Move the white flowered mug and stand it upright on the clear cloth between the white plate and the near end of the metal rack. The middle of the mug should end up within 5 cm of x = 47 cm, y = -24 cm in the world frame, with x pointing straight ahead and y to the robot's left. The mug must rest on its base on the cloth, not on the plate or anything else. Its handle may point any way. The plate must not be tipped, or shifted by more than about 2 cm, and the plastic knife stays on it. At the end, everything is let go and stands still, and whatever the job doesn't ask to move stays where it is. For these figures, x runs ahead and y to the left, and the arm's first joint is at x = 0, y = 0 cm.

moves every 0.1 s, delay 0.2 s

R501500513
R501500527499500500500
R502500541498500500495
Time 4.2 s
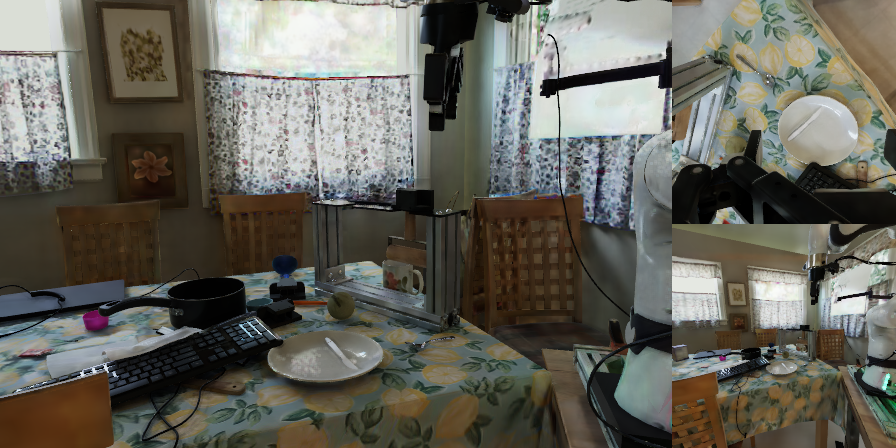C509 R541495423503597524459522412087e655441376

R502500552498500500495
R501499557498500500495
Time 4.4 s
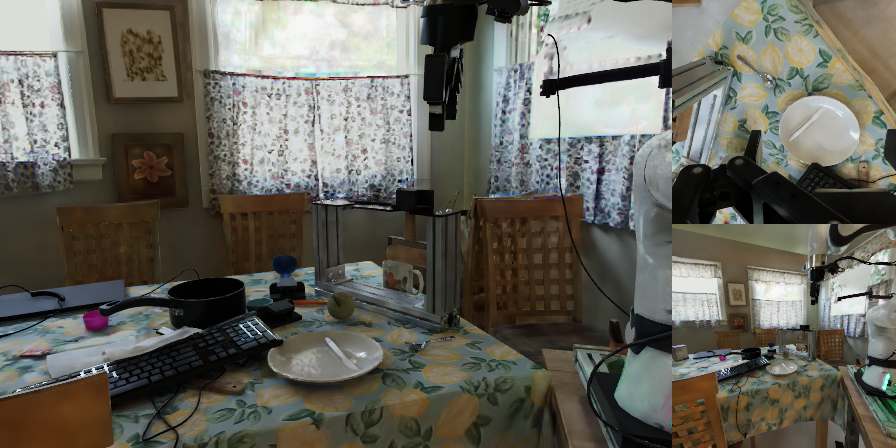C509 R542495427503597522458521412087e654440377

R500498557
R499497557499499500500
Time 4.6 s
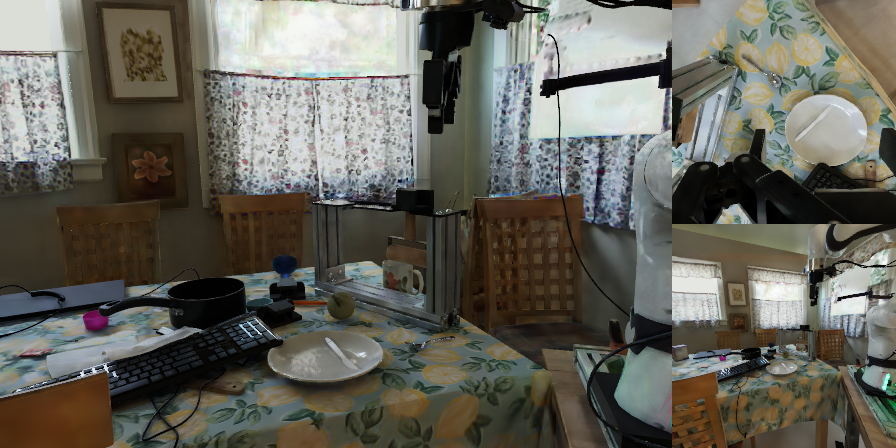C509 R543496434502598520458519412082e653439378

R499496557499499500500
R499496557499499500494
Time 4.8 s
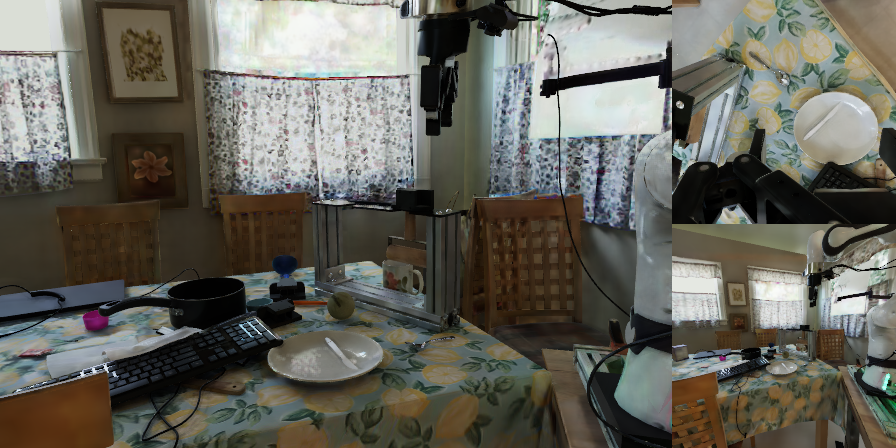C509 R543496444502598519457518411082e650438379

R499496558499499500494
R499496558499499499495
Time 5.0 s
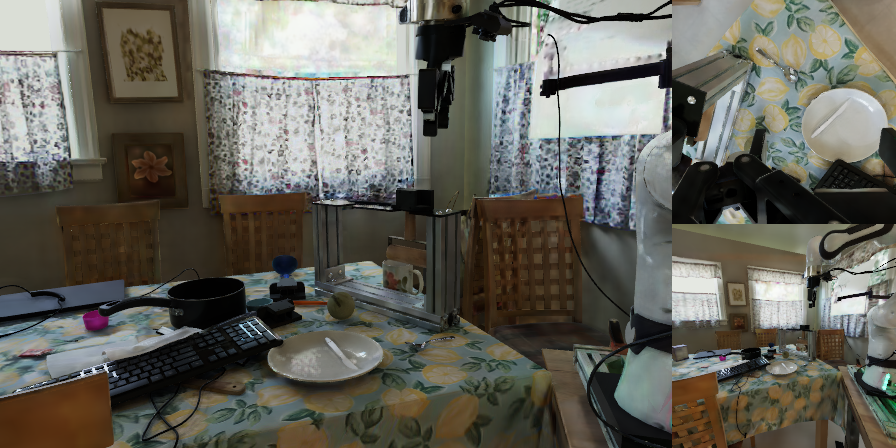C509 R544496449502598518457517411081e648436380

R499497558499499499500
R499498558499499499500
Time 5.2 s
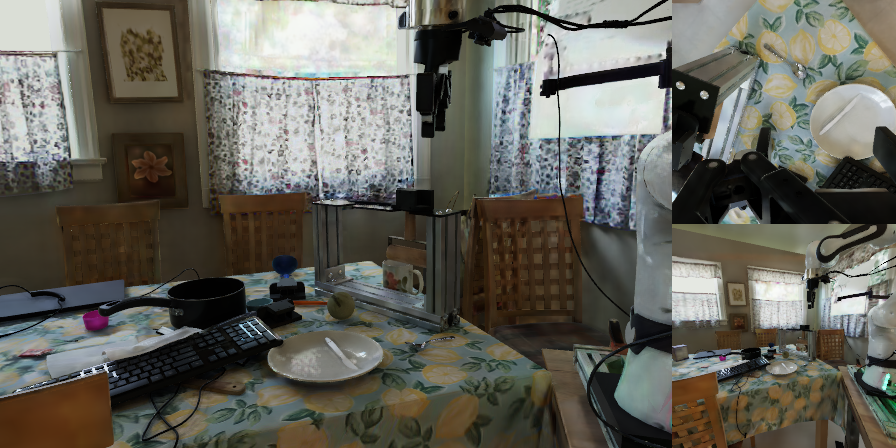C509 R544497456501599517457515411075e646435382

R499498559499499499500
R499497545
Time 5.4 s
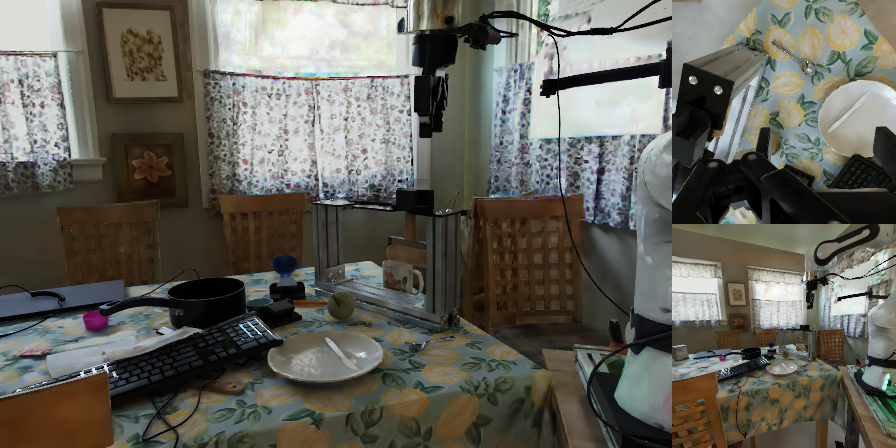C509 R544497463501599515456514411075e642433385

R499497545500499499493
R499498547500499499493
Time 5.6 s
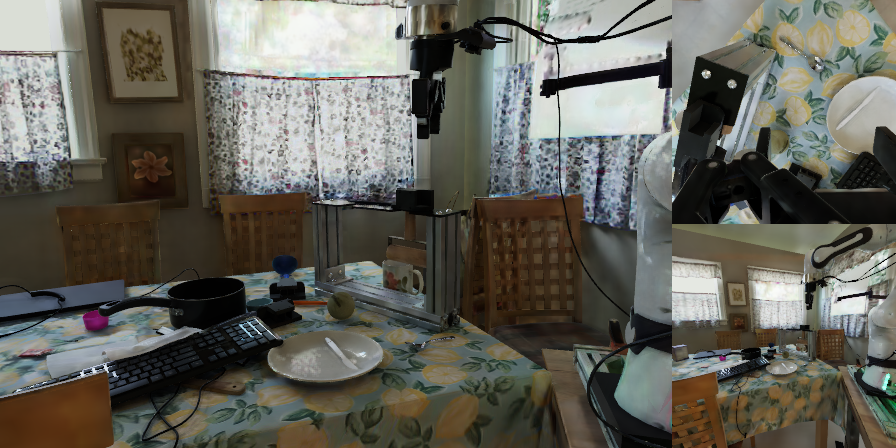C509 R545497470501599514456513411075e639432387

R500498553499499499494
R501500558
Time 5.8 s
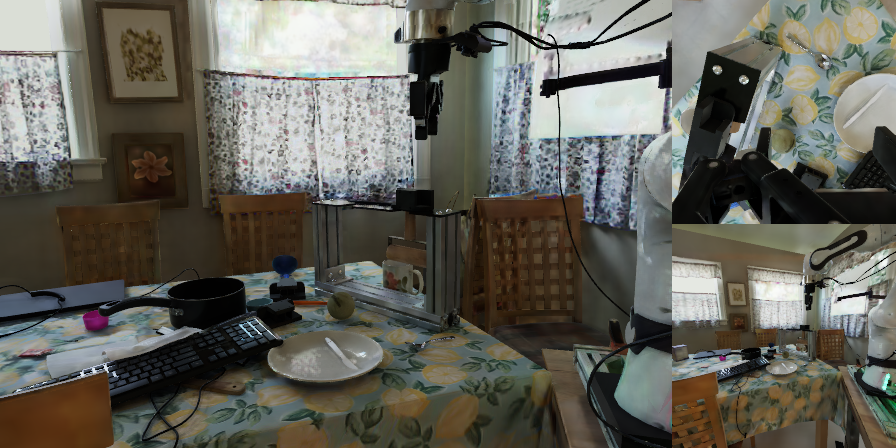C509 R545497475501599513456512411068e636431389

R501501560498500500500
R499502559
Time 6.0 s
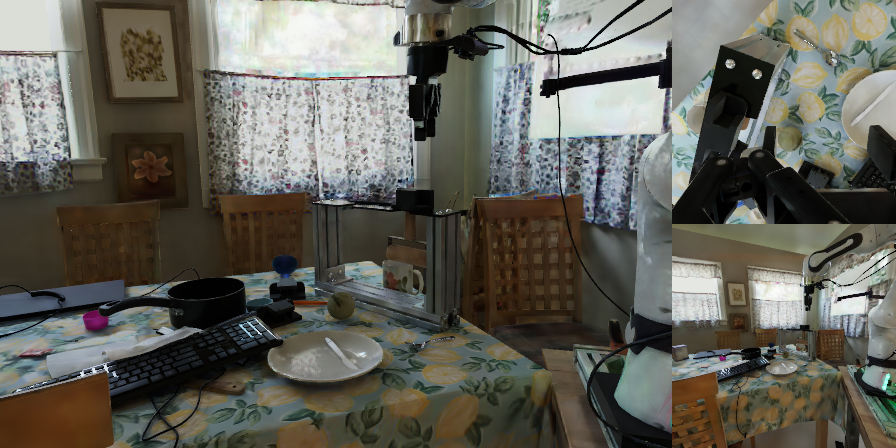C509 R546498482501599512456512411068e633430392

R498502558498500500494
R497502557497499500494
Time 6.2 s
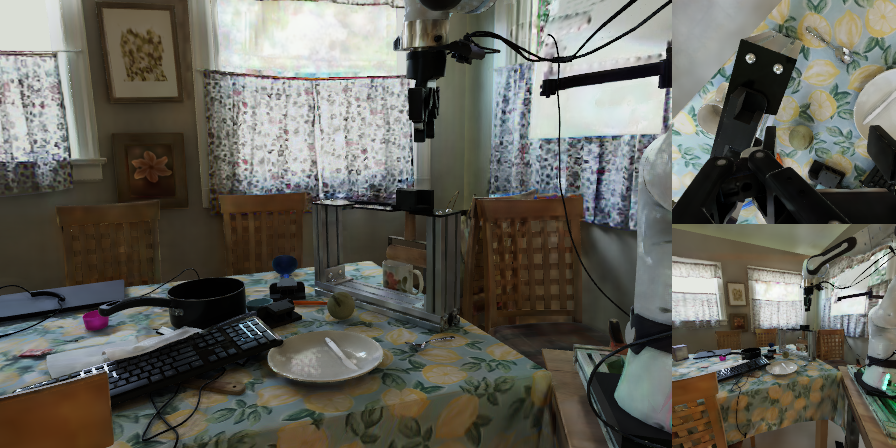C509 R547499490502599512455511411068e629429395

R496503557497499501495
R496504558497499501500
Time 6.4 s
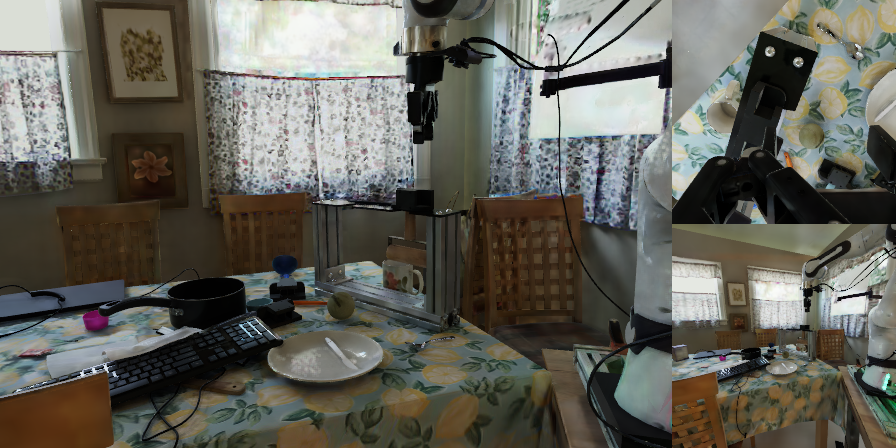C509 R547499497502599511455510411062e624429399

R497505559
R497505559498499500500
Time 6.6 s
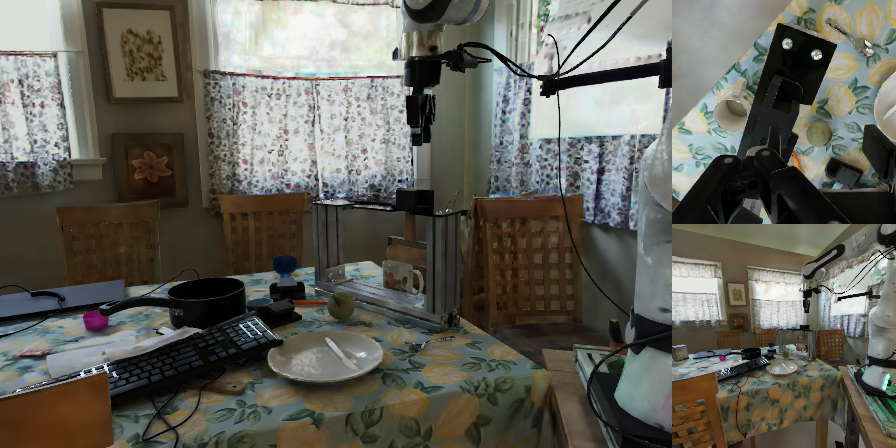C509 R547500504501600509455509411062e619429402

R497506559498499500493
R496507559498500500493
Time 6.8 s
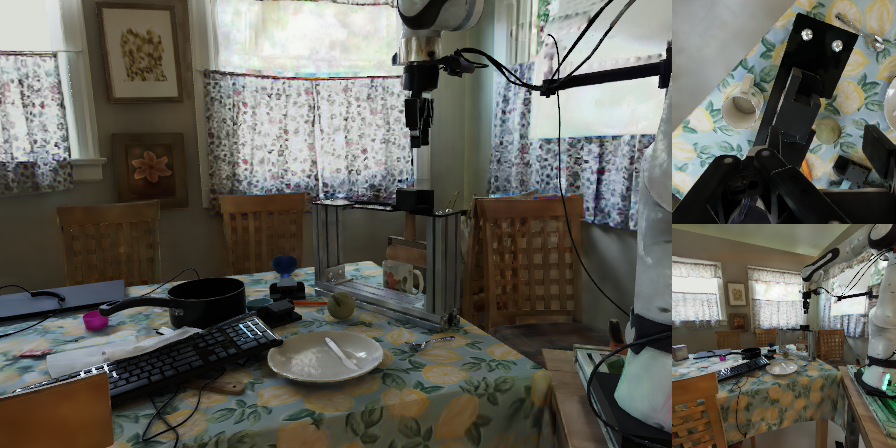C509 R548502511501600508455507411062e614429406

R497508559497500500494
R498510558
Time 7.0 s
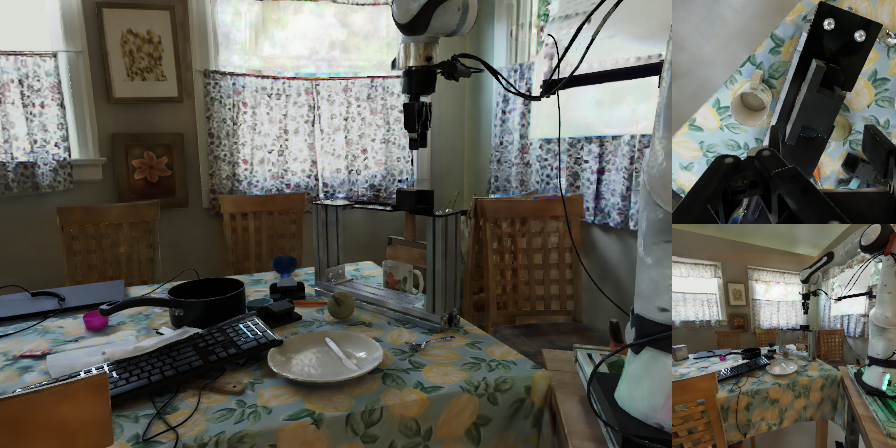C509 R548503519501600507455506411055e608430411

R499511557497499500500
R500512555496499499500
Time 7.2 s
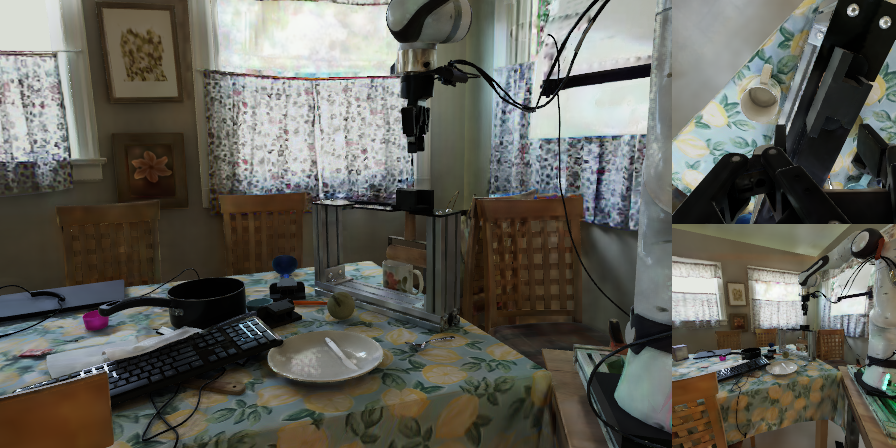C509 R548505526500600506454505411055e603432416

R500514553496499499494
R500516553496499499494
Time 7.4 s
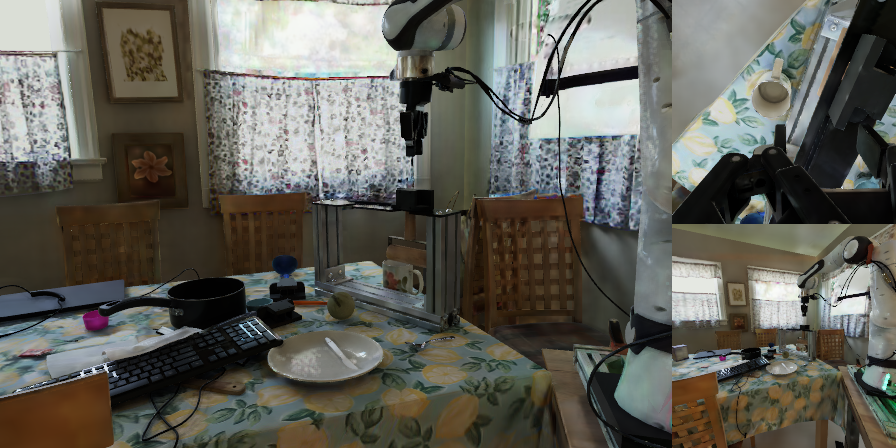C509 R548507534500600505453504412055e597434421

R499517552496499499495
R499521550496499499500
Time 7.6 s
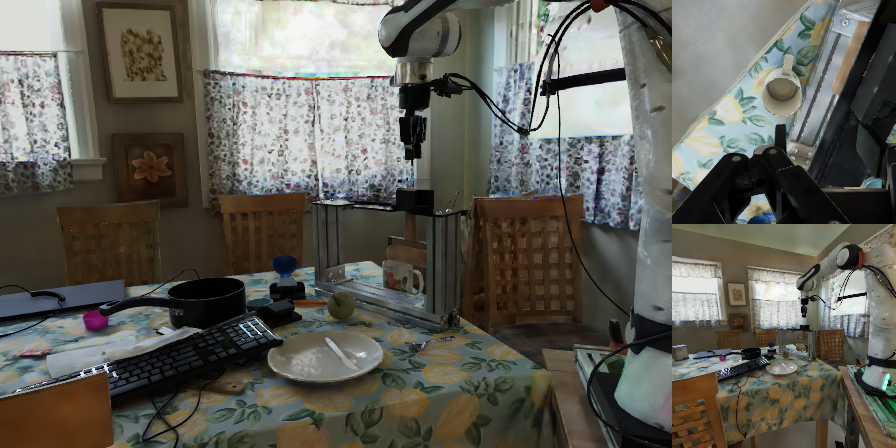C509 R549510541500600504453503412049e593438426

R499521545497498499500
R498521539497498500500
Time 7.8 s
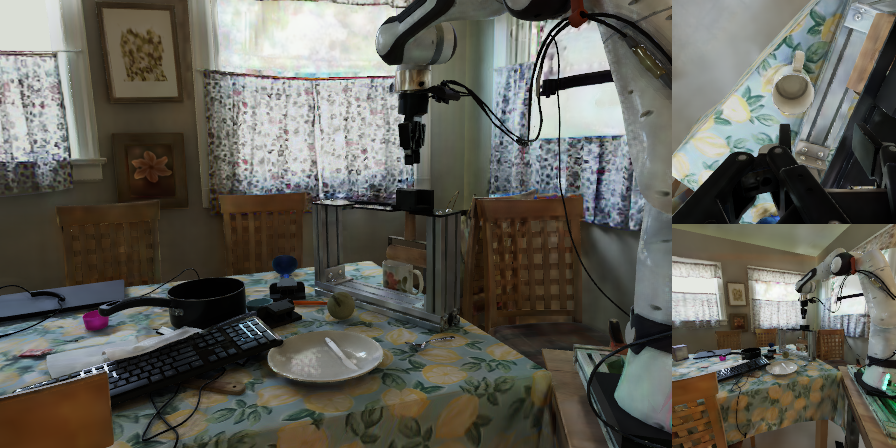C509 R550513547500600502453502412049e589442432

R497516531498498500500
R496513524
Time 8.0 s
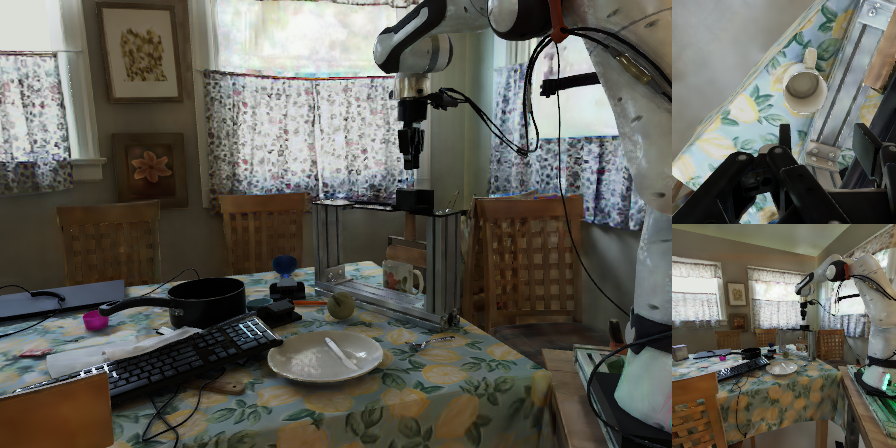C509 R550517553501600502453502412049e586447438

R496510518
R496508513
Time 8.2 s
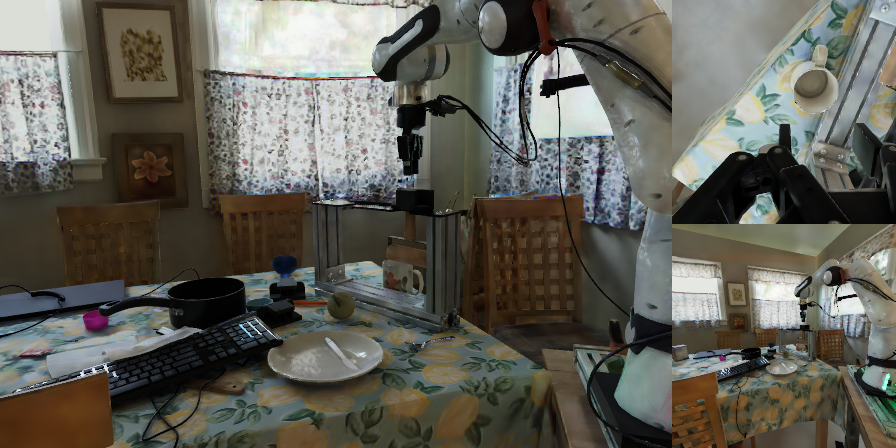C509 R550520557501600502453502412049e585450441

R497507510
R498506509
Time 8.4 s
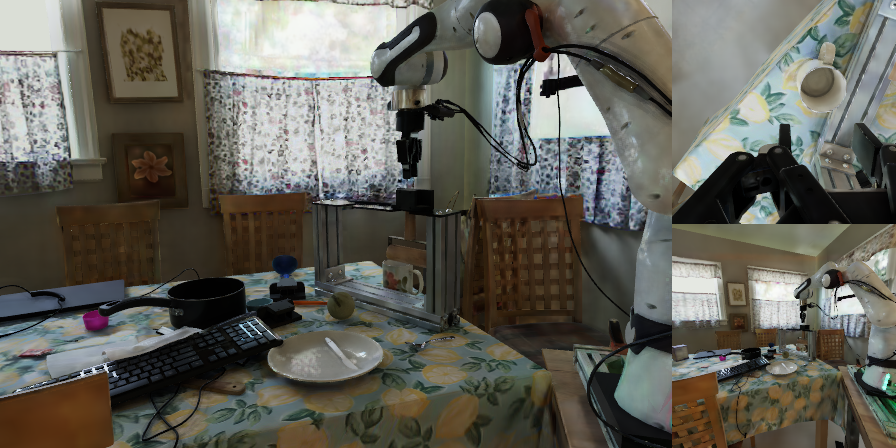C509 R550522559501600502453502412049e584452443

R498505508
R498505508
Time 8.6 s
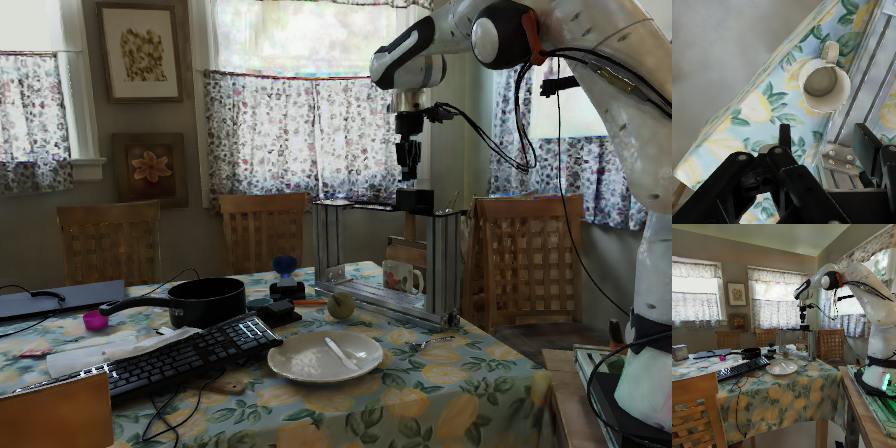C509 R550524560502600502453502412049e584453444

R498506508
R498504507
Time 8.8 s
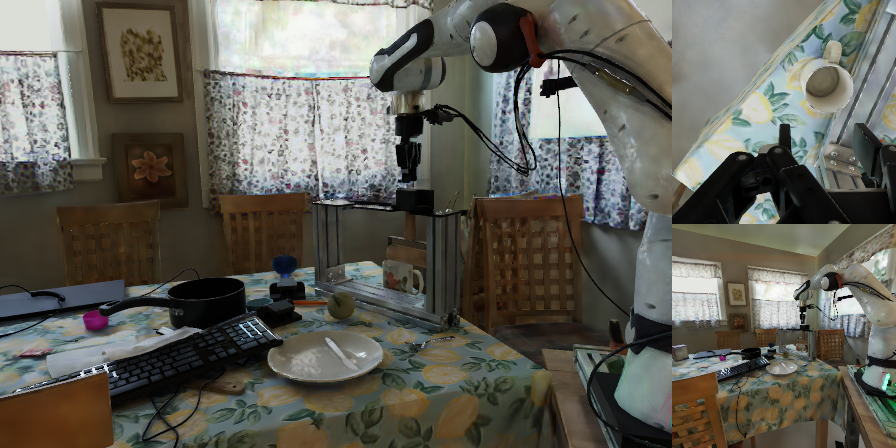C509 R550525561502600501453502412049e583454445

R498502505
R497500504
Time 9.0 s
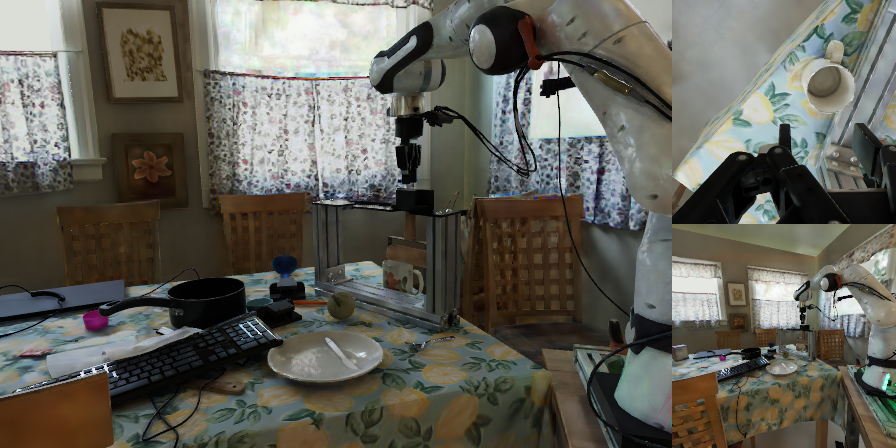C509 R550526562502600501453502412049e583455446

R497498503
R497498503
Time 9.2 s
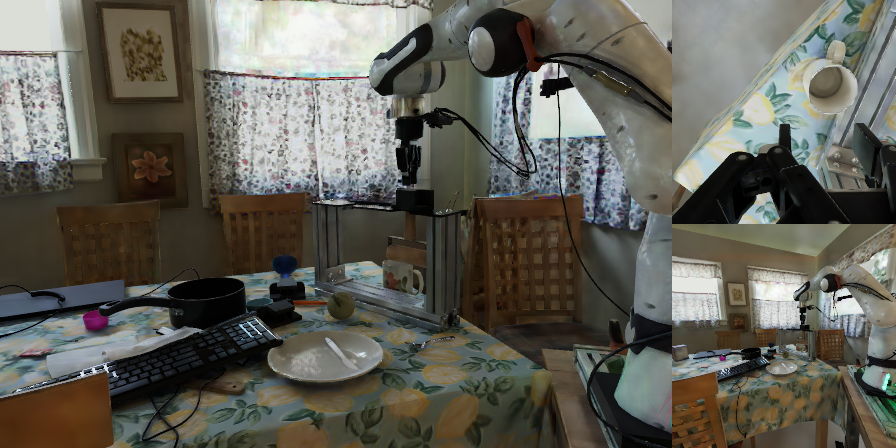C509 R550526562502600501453502412049e583455446

R497498503
R498499502
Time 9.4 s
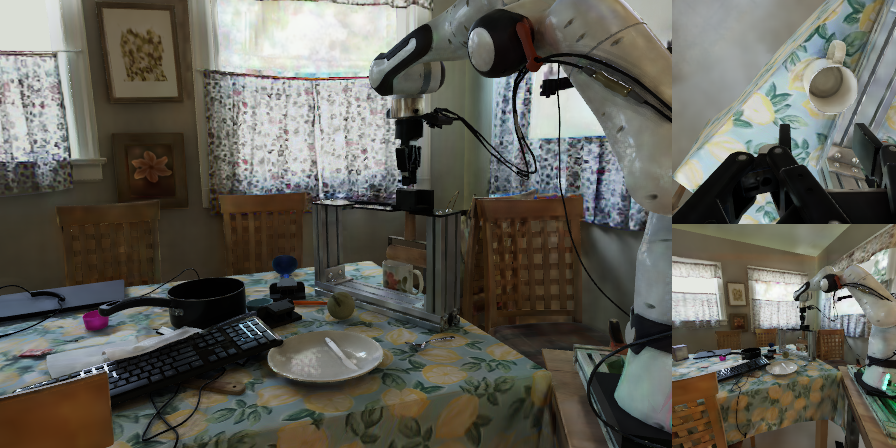C509 R550526562501600501453502412049e583455447

hold
hold
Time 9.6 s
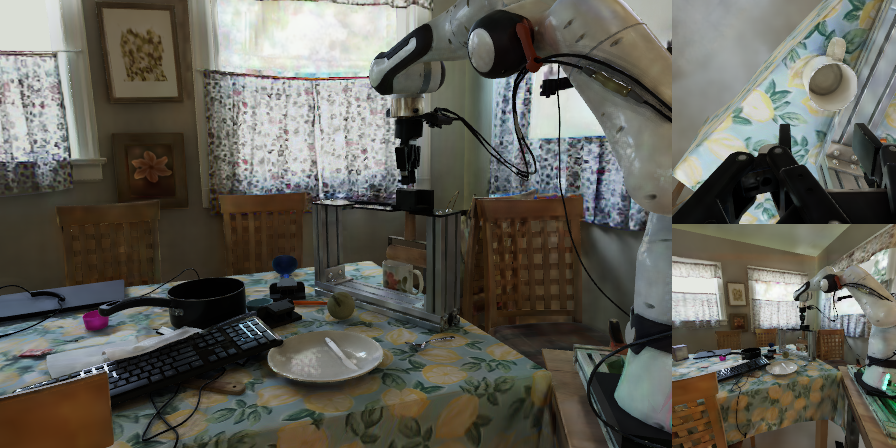C509 R550526563500600501454501411049e583456447

hold
hold
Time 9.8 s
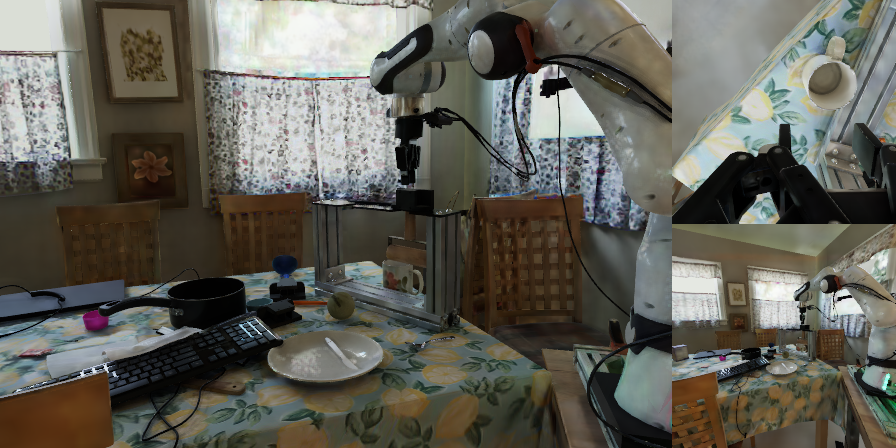C509 R550526563500600500454500411049e583456448

hold
hold
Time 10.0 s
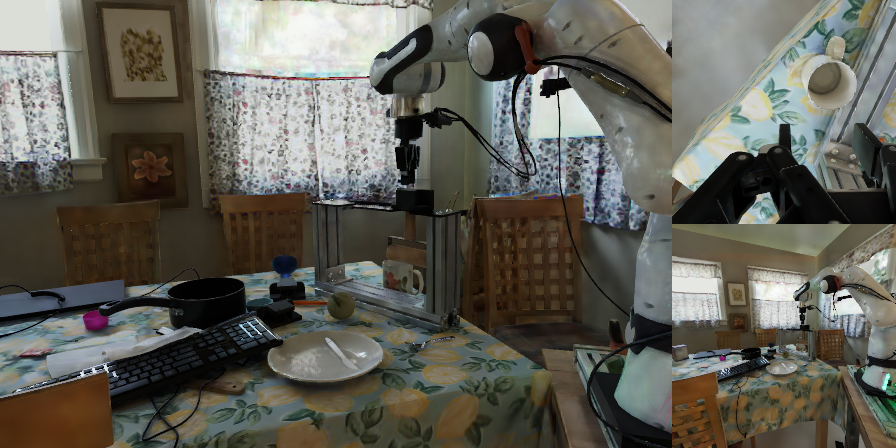C509 R549526563500600500454500411049e583456448

hold
R500512500500494502500
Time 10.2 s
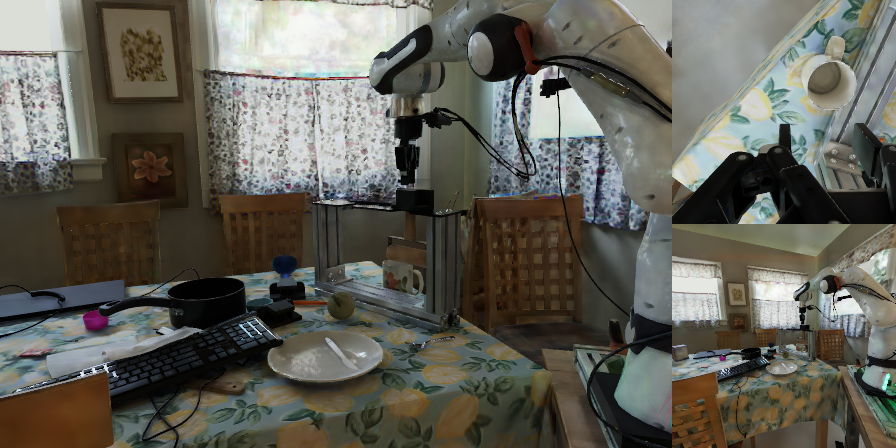C509 R549526563500600500454500411049e583457448

R498525501500488505500
R497539502500482508500
R496549504501479509500
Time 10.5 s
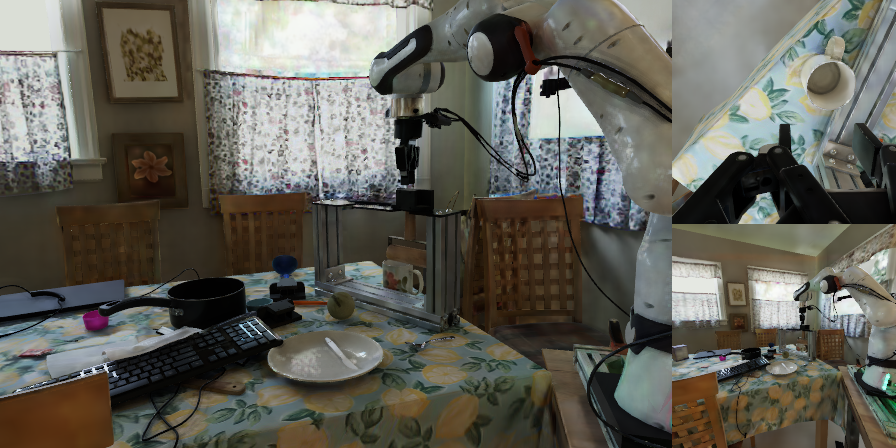C509 R549527562499600499458499409049e584457448

R496552503502478510500
R494552502502478510500
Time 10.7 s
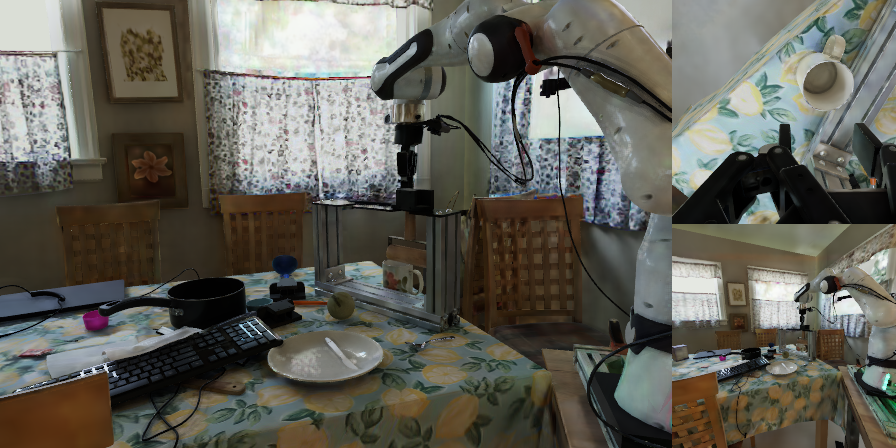C509 R548534563495600498468496405049e584458449

R492550500503477510500
R491549499503477511500
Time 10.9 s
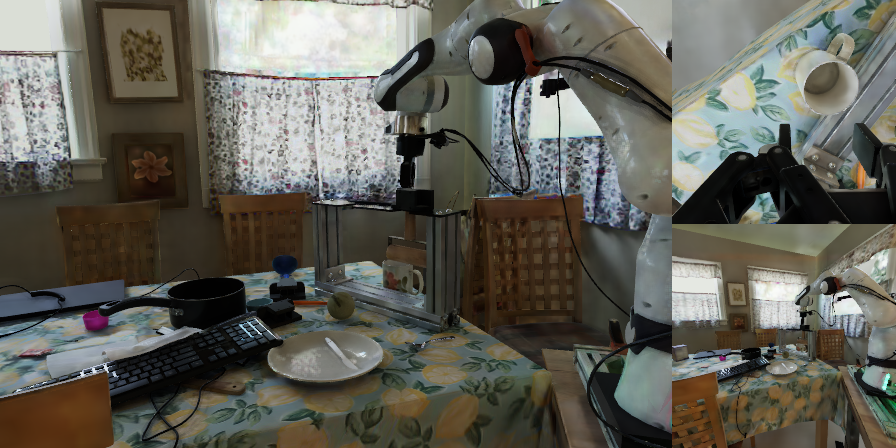C509 R547542564490599497480495402049e585459451

R490548498503477511500
R490546497503478510500
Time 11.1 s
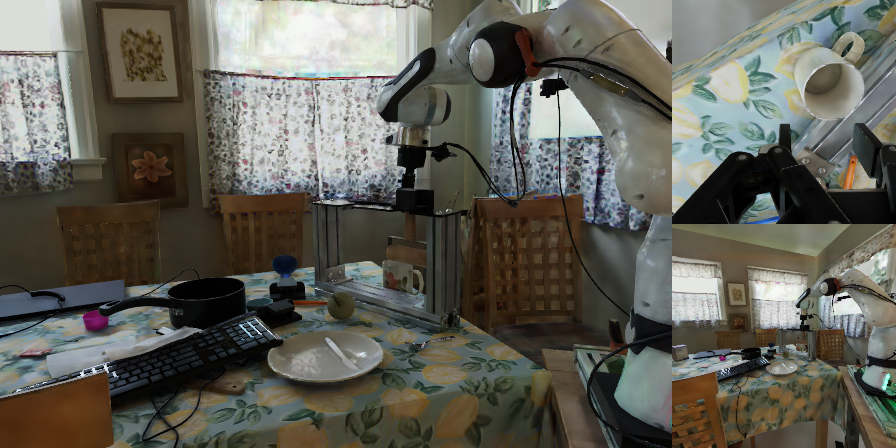C509 R546549564485599495492494401049e586460453

R493534498503484507500
R493529499503486506500
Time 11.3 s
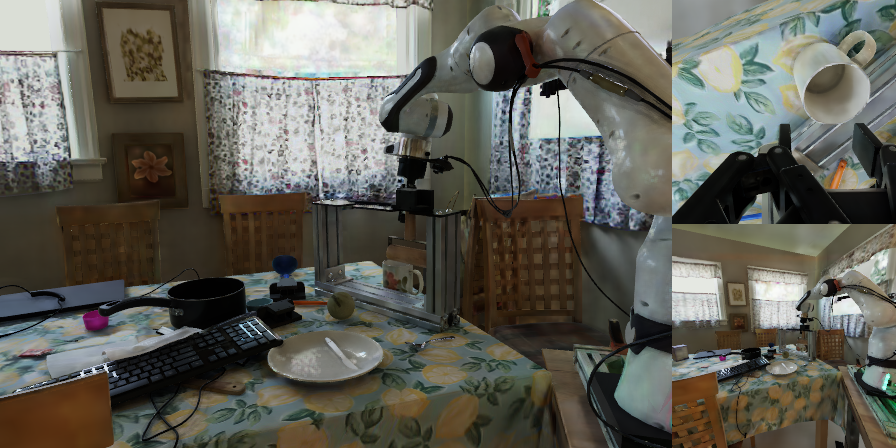C509 R545556563481598493504494400049e586462455

R493525499503488506500
R493523499503489506500
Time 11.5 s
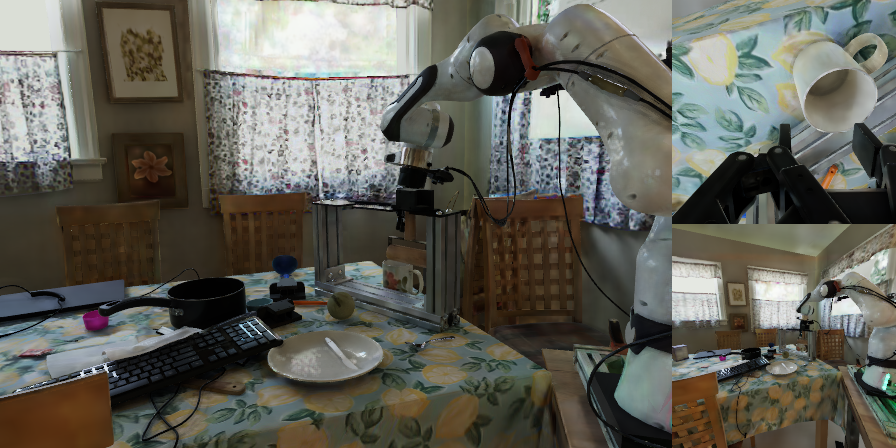C509 R544561563478597492512494401049e587464456

R494520500503491505500
R496519500503492504500
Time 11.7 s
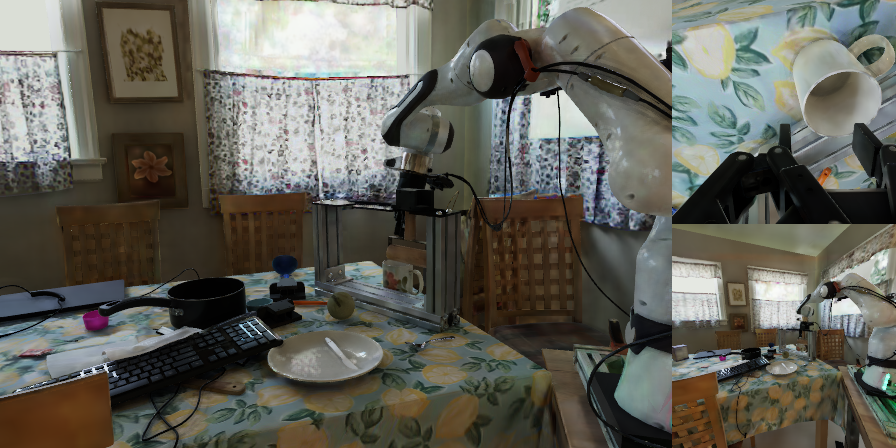C509 R543564562476597491518495402049e587465457

R496516500503494503500
R496514500503494503500
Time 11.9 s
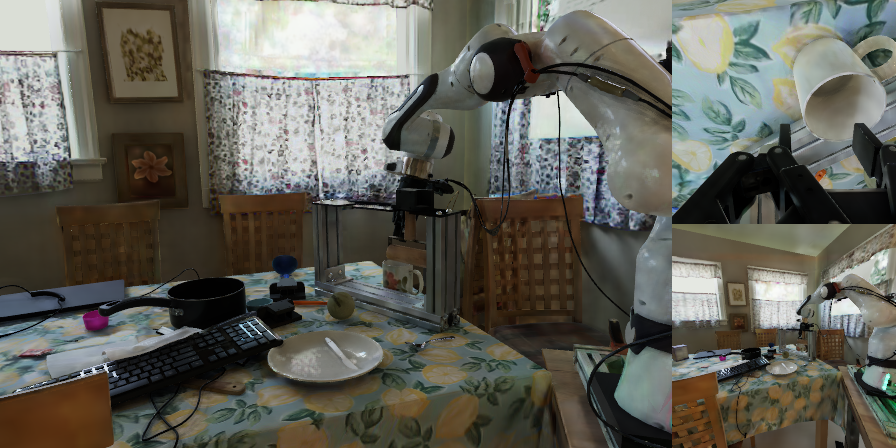C509 R542566562474596490522495403049e588466458

R496513501503495502500
R496512501503495502500
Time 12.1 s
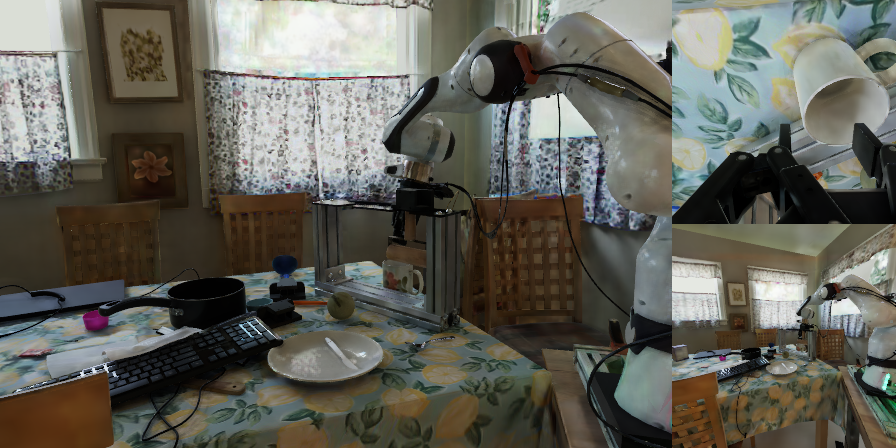C509 R542568562473596489526496403049e588467459

R496512501503496502500
R496512502503496502500
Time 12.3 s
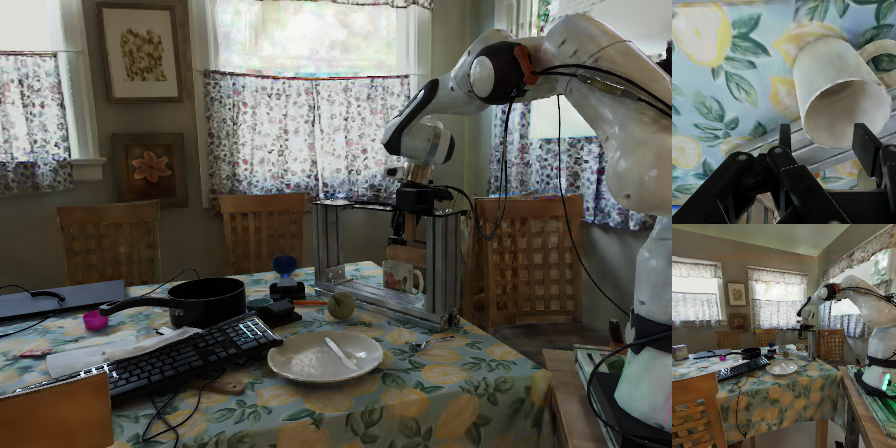C509 R541569561472595488528496404049e588468459

R497509503503498502500
R498507503
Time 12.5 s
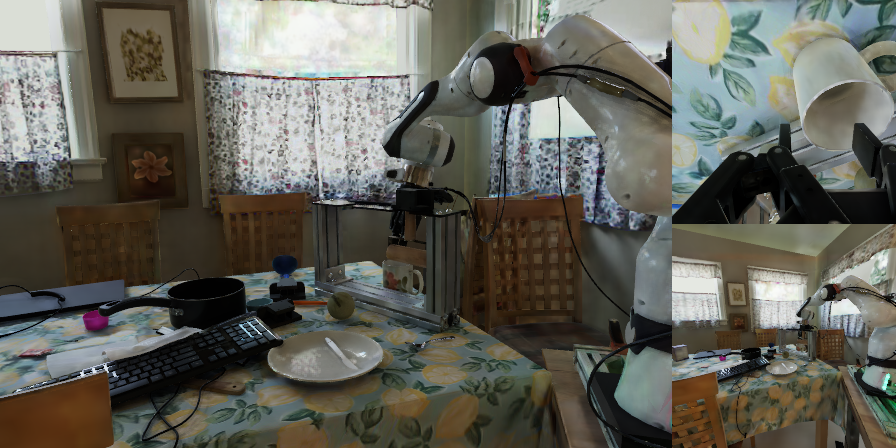C509 R541571561472595488531497405049e588468460

R498504503
R498503503
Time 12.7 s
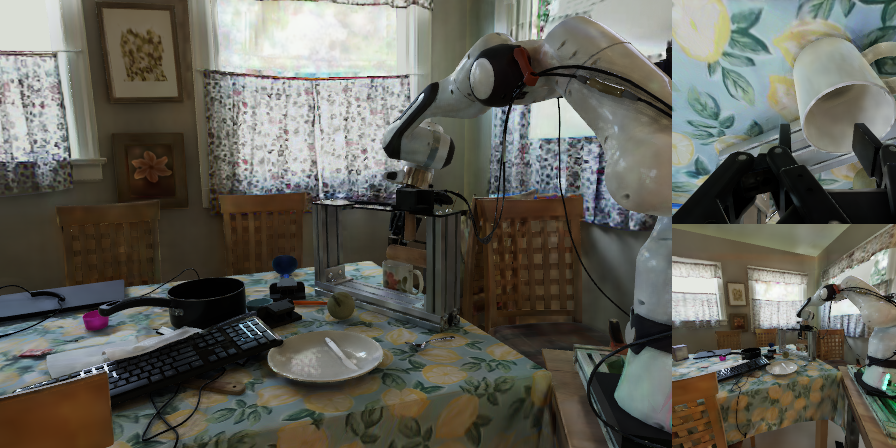C509 R541572561471595488532497405049e588469460

R498503503
R499503503
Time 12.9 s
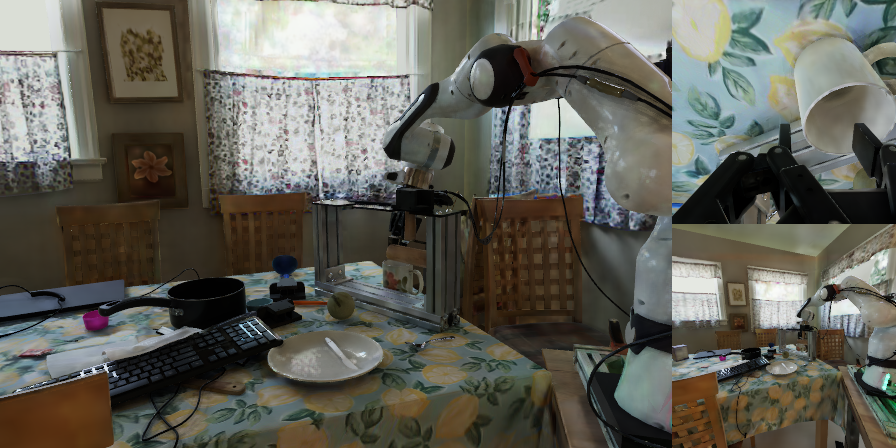C509 R540572561471595488532497405049e588469460

R499503501
R500503500
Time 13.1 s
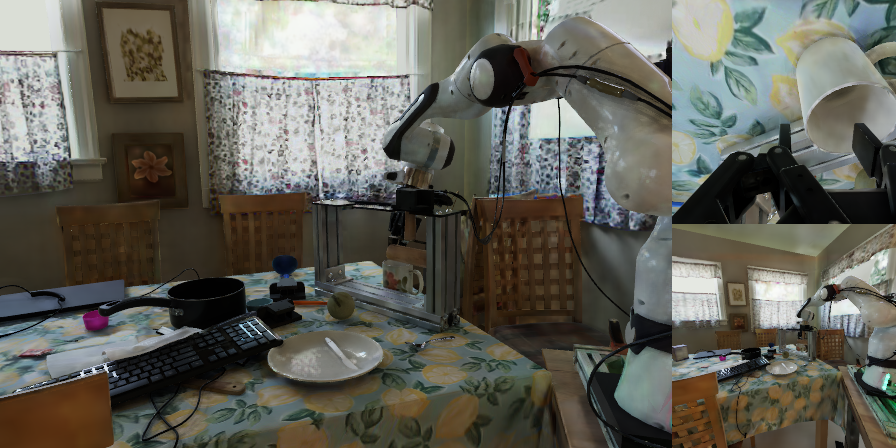C509 R540572562471595489531499405049e588469460

R501502498
R501501498
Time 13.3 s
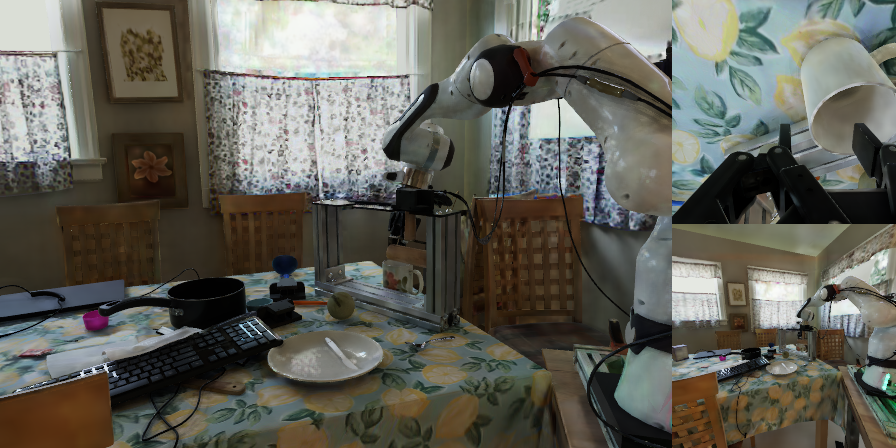C509 R540572563470595490531500405049e588469460

R501500498
R501499498
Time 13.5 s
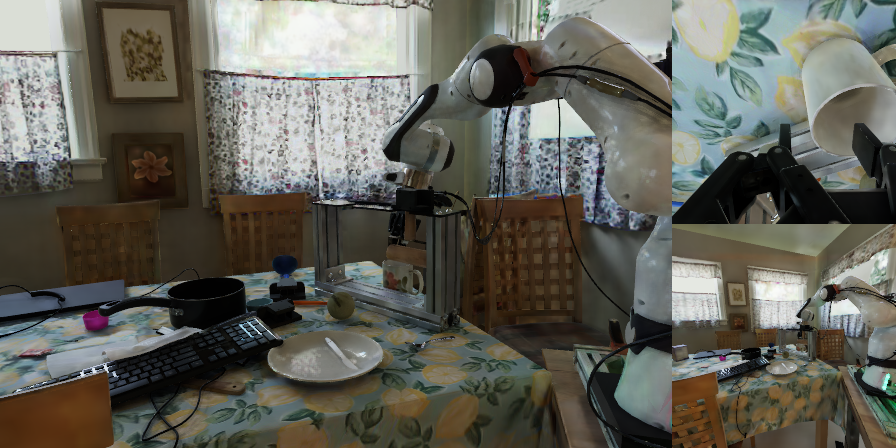C509 R540573562470595490531500405049e588469460

R500498498
R500498498
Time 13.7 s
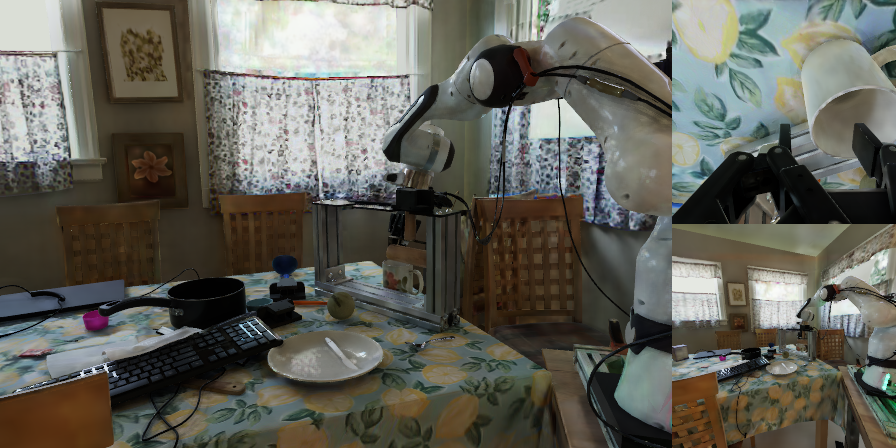C509 R540573562471595490531500405049e588469460

R500498498
R500498498
R500498498
R500498498
R500498499
R500498499
hold
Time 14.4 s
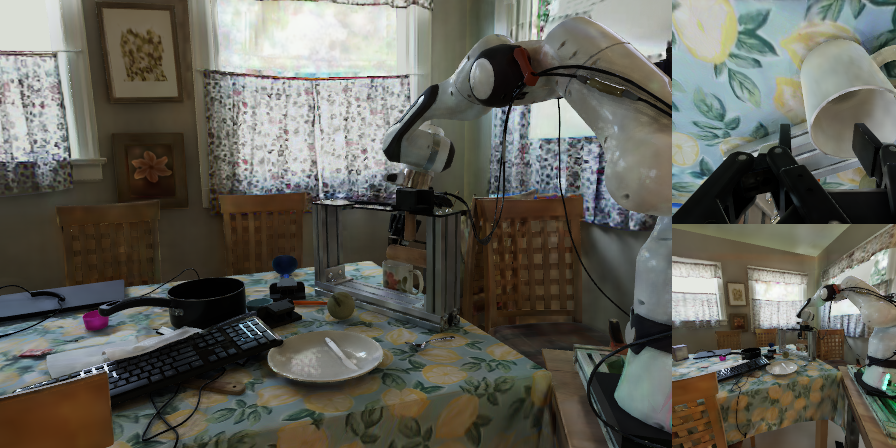C509 R540573562470595490531500405049e588469460

hold
hold
